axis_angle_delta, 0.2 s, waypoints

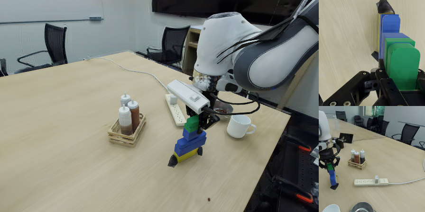R 490 207 137, 0 0 -100, 93 -37 0, 31. Camera 356 613 505, 49 -66 -57, -79 -62 4

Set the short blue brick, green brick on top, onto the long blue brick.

position: -0.1 -0.3 -0.6; gripper: 0.0
